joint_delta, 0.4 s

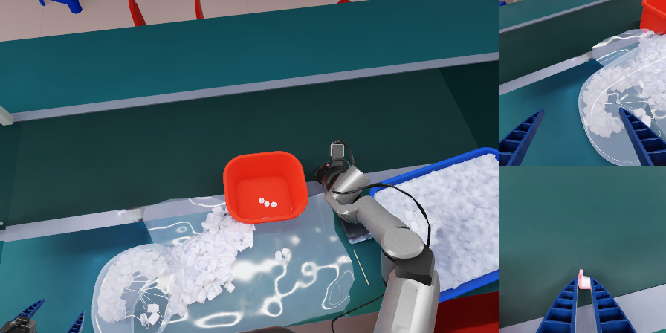R joints -62 -50 79 -50 123 -30 141, 594 -391 26, 59 -16 -79, -22 -97 4, 16. L joints 31 25 56 -124 -88 -77 -35, 251 418 207, 76 -31 -57, -40 -92 -4, 102. Camera 142 -36 1115, 42 -7 -90, -16 -99 0

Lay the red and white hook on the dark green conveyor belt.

R496581488660387535352513 L500500500500500500500501
